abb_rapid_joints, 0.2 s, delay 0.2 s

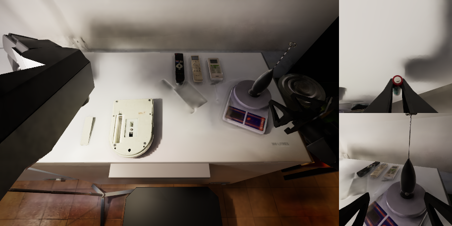R joints 2 71 44 -111 -64 -17 -29, 482 -330 155, 94 33 -9, 32 -95 -4, 83. L joints 65 -6 83 44 -17 69 -63, 634 417 54, 29 -27 -92, 80 60 8, 13. Torso joints 20. Base. Camera 219 22 530, 51 -1 -86, -1 -100 0
T_ROB_R: MoveAbsJ [2.0,71.3,44.2,-110.8,-63.8,-16.5,-29.0], vmax, fine, tool0;
T_ROB_R: g_MoveTo 82.9;
T_ROB_L: MoveAbsJ [65.3,-5.8,83.3,43.6,-16.8,69.2,-62.8], vmax, fine, tool0;
T_ROB_L: g_MoveTo 12.8;
Set_torso [20.0];
Set_base [0.0,0.0,0.0];

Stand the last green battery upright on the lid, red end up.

T_ROB_R: g_MoveTo 83.6;
T_ROB_L: MoveAbsJ [66.0,-5.1,83.0,43.8,-17.2,69.2,-62.8], vmax, fine, tool0;
T_ROB_L: g_MoveTo 2.5;
